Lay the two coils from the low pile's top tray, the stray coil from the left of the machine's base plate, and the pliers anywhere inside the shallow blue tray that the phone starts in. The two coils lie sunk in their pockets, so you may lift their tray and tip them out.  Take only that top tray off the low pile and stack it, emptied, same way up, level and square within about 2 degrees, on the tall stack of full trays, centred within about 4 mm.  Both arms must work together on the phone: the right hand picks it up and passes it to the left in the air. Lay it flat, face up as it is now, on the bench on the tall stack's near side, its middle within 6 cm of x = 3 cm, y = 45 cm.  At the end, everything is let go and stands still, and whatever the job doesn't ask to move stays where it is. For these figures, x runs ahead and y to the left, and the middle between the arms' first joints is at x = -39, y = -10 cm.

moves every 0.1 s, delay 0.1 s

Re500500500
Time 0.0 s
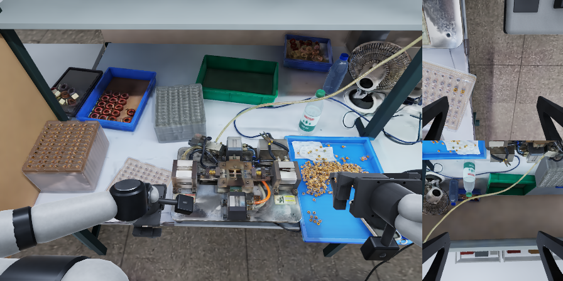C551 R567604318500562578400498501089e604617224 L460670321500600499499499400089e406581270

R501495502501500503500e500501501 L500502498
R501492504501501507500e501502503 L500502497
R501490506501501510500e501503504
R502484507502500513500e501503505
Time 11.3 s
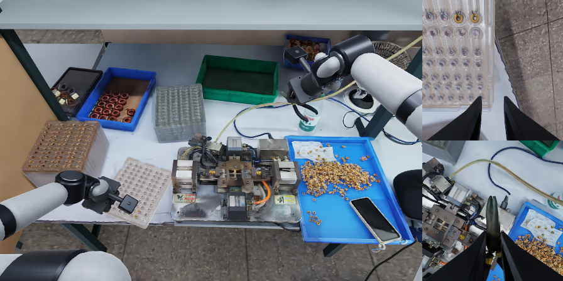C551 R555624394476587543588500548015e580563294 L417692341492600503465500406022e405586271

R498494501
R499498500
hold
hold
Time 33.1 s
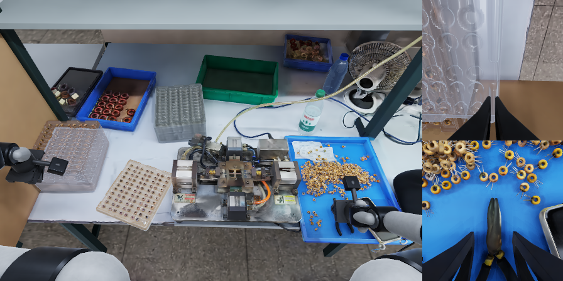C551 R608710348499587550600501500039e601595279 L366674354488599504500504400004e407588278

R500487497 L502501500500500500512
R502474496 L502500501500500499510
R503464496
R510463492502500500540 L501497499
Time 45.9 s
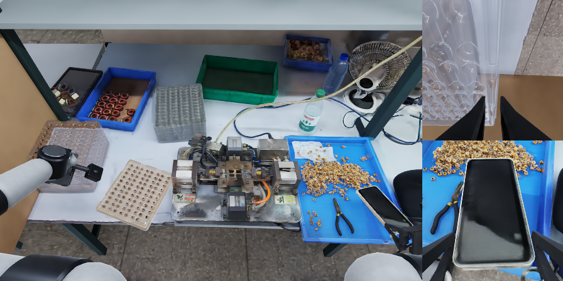C551 R636683326481565574597503523077e608580257 L382674354457590503501504400015e407581275

hold
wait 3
L500501500
L500502500
L500502500
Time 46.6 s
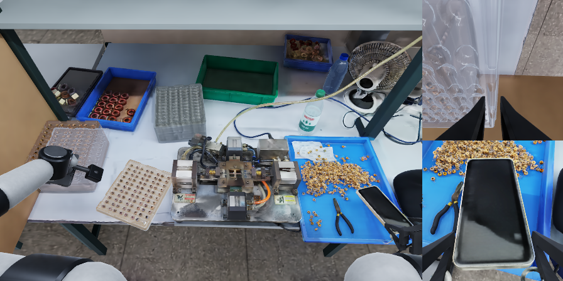C551 R636683326481565574597503523077e608580257 L382675354457590503501503400015e407582275

L500502500
hold
hold
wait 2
L500501500500500501485
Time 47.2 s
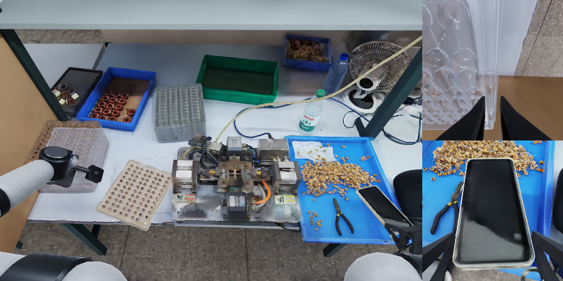C551 R636683326481565574597503523077e608580257 L382675353457590503500503400015e408582275

L500500500500500501485
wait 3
L500497500499500499496
L500494500499500498496
L497490500498501497496
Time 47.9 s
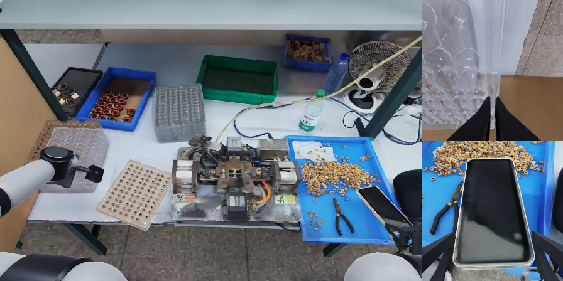C551 R636683326481565574597503523077e608580257 L382675354457590503500503400004e408582275

L495487502497501496496
L489491509498500497496
L484494516
L485499519
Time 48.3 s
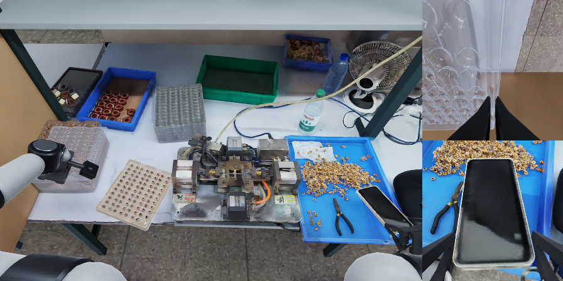C551 R636683326481565574597503523077e608580257 L378672356460592500500500400004e408582276

L490503517
L495505509
L495503507
L494500510
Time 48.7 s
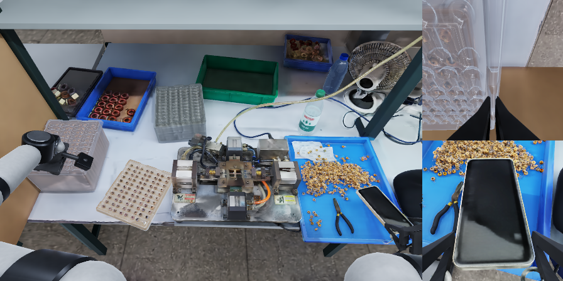C551 R636683326481565574597503523077e608580257 L374672362460592501499501400004e410585281

L493500509
L495501506
L498502504
L498502504
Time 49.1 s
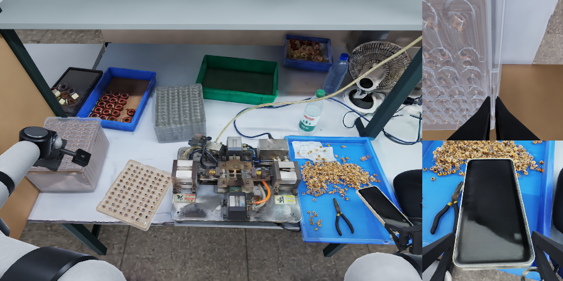C551 R636683326481565574597503523077e608580257 L371672365460592501499501400004e411588284

L498502503
L498503503
L497502503
L497502503
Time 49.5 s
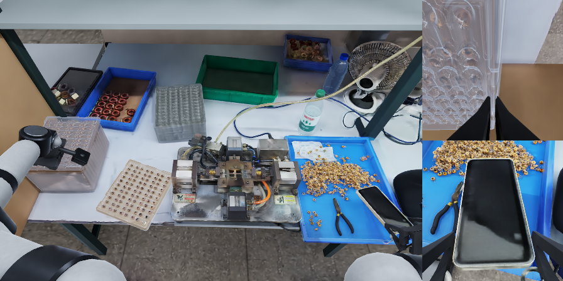C551 R636683326481565574597503523077e608580257 L370672366460592501499501400004e412589285

L498502502
hold
hold
hold
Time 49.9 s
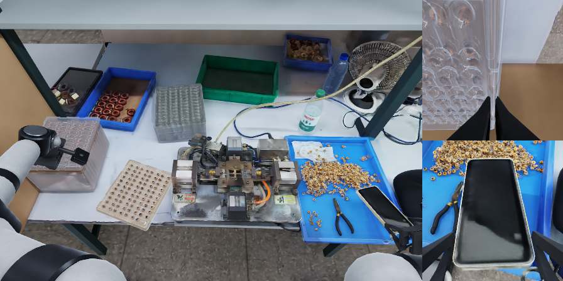C551 R636683326481565574597503523077e608580257 L369673367460592501499500400004e413590286

hold
hold
hold
L499499501
L498499502
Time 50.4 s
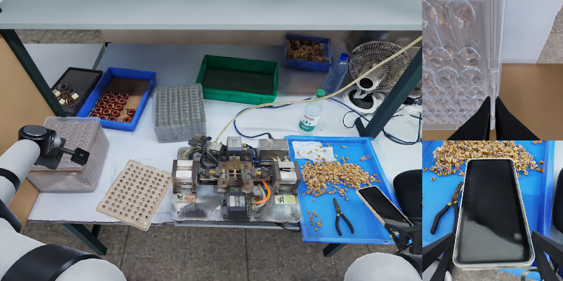C551 R636683326481565574597503523077e608580257 L369673367461592501499500400004e413590287

L497500502500500498496
L496501502
L496503500
L499505499
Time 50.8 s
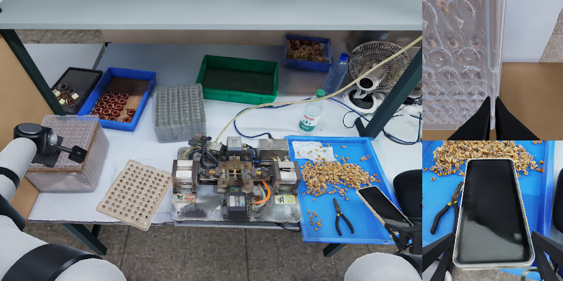C551 R636683326481565574597503523077e608580257 L368672368462592501499501400004e414591288

L502505499
L501504500
hold
hold
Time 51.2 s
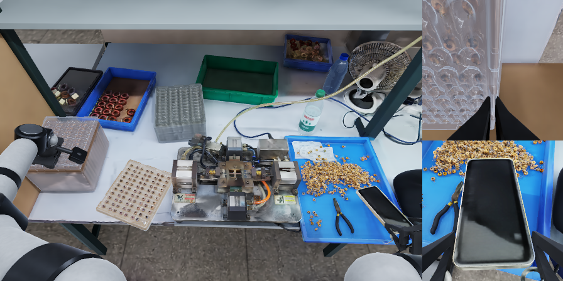C551 R636683326481565574597503523077e608580257 L368673368462592501499500400004e414592288

L500502499499500499514
L500502499499500499507
L501502499500500500505
hold
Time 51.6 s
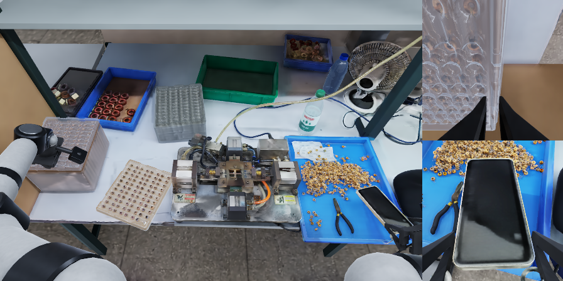C551 R636683326481565574597503523077e608580257 L368674368463593501499500400012e414592288

hold
L497499499
R490495503501499501490 L498497499
R480490506503497501490 L499496499
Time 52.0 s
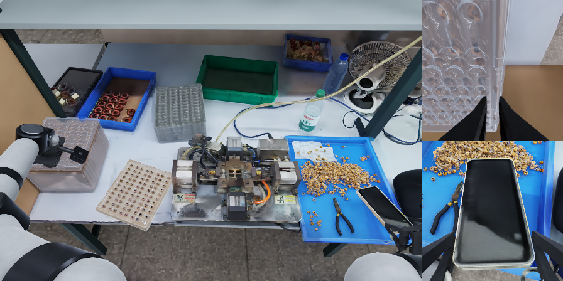C551 R635683326481565574597503523077e608580257 L368674369463593501499501400012e414592288

R471485509505496501490 L499494500
R470483510505497501490 L500494500
R470482510505497501490 L501494500
R481487508504498500490 L500494500
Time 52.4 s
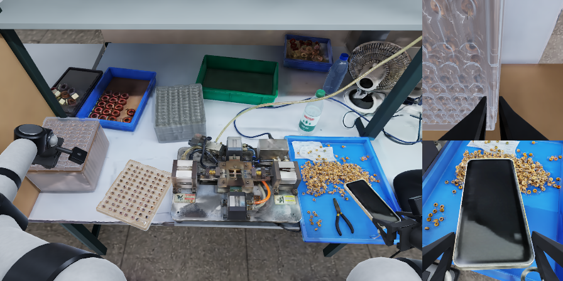C551 R623678329476560576596503527077e608576255 L368673368462593500499500400012e414592288

R480489507504497500490 L501493501
R474488507504497500490 L502492500
R465485509504495501490 L501491499
R478488508503496501490 L500492500
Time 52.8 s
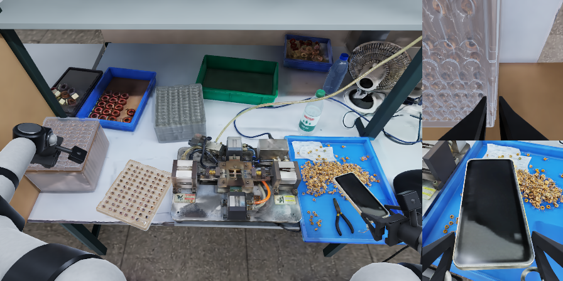C551 R613673332473556578595502532077e607573253 L368672367463593500499500400012e413590287

R480490506503496500490 L501491498
R472491505502494500490 L504491496
R463489507503492501490 L503488496
R476492506502494501490 L500490497
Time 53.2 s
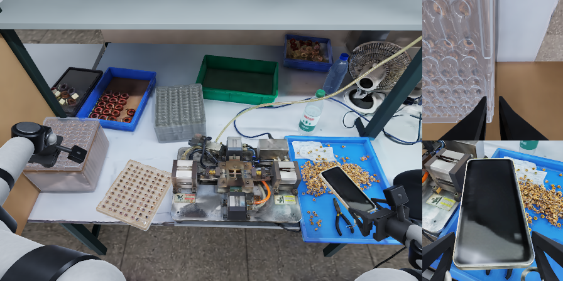C551 R603669334466553578592502539077e607571252 L369670366463593500498500400012e412588285

R476494505502493500490 L501491496
R468495504501491500490 L505492495
R460494505501489501490 L506491495
R473496504501492501490 L503492497
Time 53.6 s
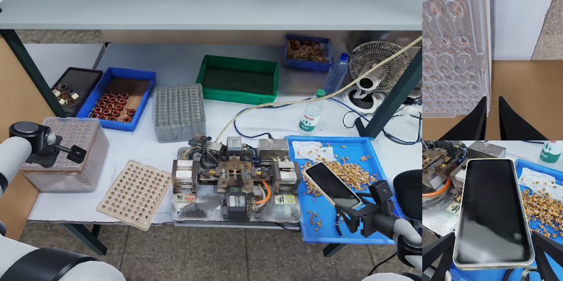C551 R592666336458551575588501548077e607571252 L371667365463593500498500400012e411586283

R474497503501491500490 L506493495500500500540
R468498501500488500490 L510494491500500500540
R459496503500486501490 L513493490500500500540
R457496503500485501490 L512491490500499500540
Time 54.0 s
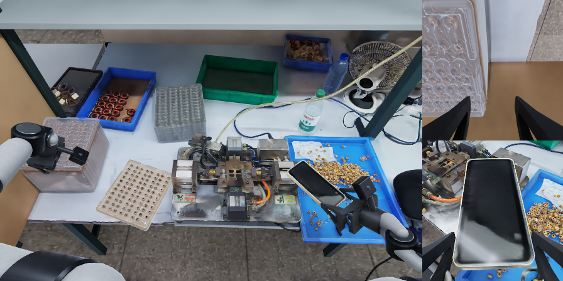C551 R581665337448550569580500559077e606571254 L374666362462593500498500400050e409583280

R459498502500486500490 L513492490500499500534
R461498501499486500490 L514494490500499500518
R460497501499486501490 L514495490500499500506
R459497502500486501490 L514495489
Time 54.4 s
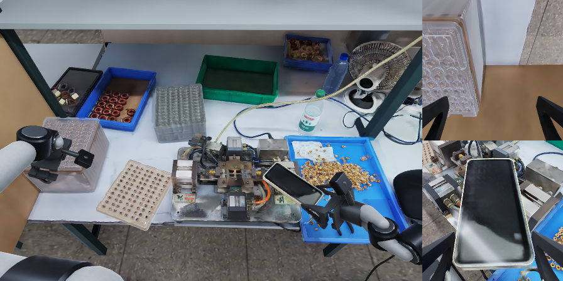C551 R566664337437551558568501573077e606571258 L380664358462593500498500400088e408579276

R458496503501486501490 L515495489
R472496503501491500490 L509495493
R473496502500491500490 L508495494
R468498501500490500490 L511496491501499501500
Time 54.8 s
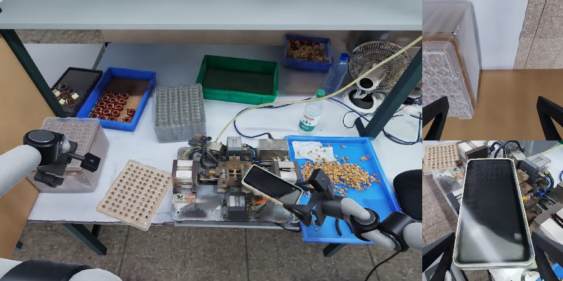C551 R554664338428550548557501582077e605572262 L385663355462593500499500400089e407576273

R458496501500487501490 L516497489
R468496501500491501490 L511497494
R471497501501492500490 L508495494
R467499500501491500490 L511495491
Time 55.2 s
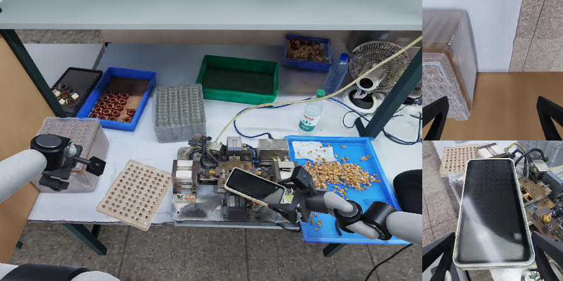C551 R542663338423550539546502589077e603573267 L389663352461592500499500400089e407574270

R458497499500490501490 L515496489
R469496500501493501490 L510496494
R472497500501494500490 L509496494
R469499500501494500490 L512496491
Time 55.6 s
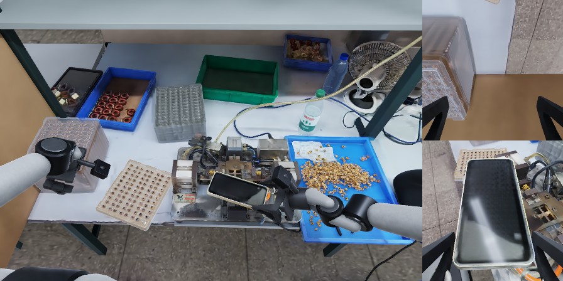C551 R530663337419550530536502593077e601575272 L393662349461592501499501400089e407573268

R458497498501491501490 L516497489
R468497498500493501490 L510497493
R471499498500495500490 L509497492
R468499498500495500490 L512497490
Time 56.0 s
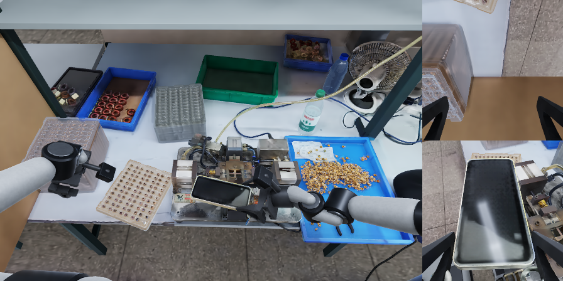C551 R518663336417550523528502596077e598577278 L398661346461592501499501400089e407571267

R458497497501494501490 L516497489
R468496497501495501490 L510496493
R471500496500496500490 L509496492500499501500
R468502496500496500490 L511496490
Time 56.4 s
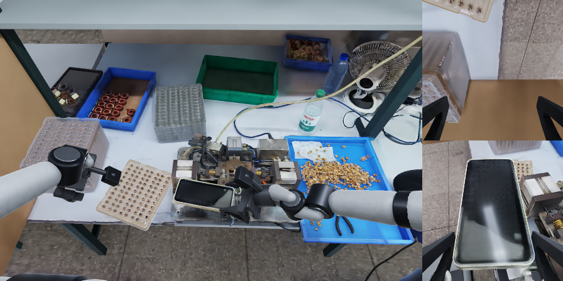C551 R506663335415550518522502597077e595579284 L403661342461592501499501400089e407570265

R458499495500494501490 L516497489
R470498496500496501490 L509496494
R472501495500497501490 L508496494
R468502496500497500490 L511496491
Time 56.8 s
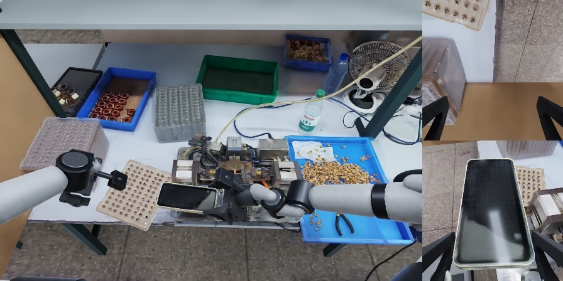C551 R495663334415550514517501599077e590582289 L408661339461592500500500400089e407569264

R459501494500495501490 L515496490
R471499496500497501490 L509496494
R472501496499497501490 L508496494
R469503497499497500490 L510496491
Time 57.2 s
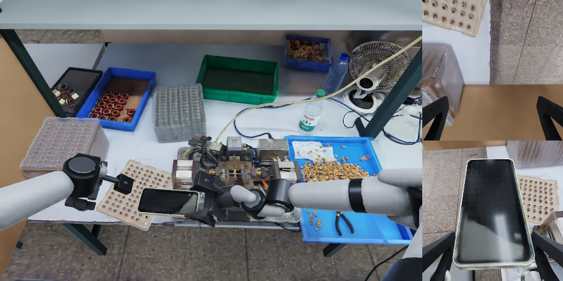C551 R482662331414550509511500599077e585585295 L412660336461592500500500400089e407568263

R461501495499496501490 L514496490
R471499496 L509496494
R476500496499498501490 L507496495
R480501499500498500490 L506497494500500502500
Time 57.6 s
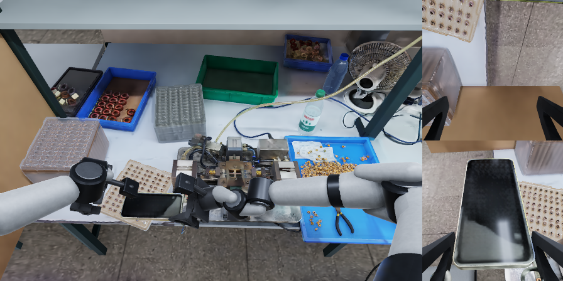C551 R471663329413550505506501600077e579589299 L417659332461592500500500400089e407568263

R480501500 L507497495
R482499498 L507497497
R485500499499499501490 L507497498
R489500500 L506498498
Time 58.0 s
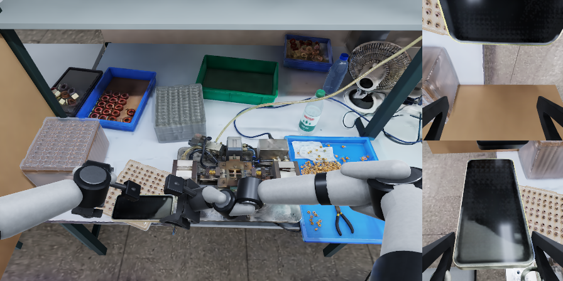C551 R465663328413550503504500600077e575590302 L418659330460591500500500400089e407567262

R490500501 L505499499
R491500499 L505498499
R491500499499499501490 L505498499
R492500500 L504498499
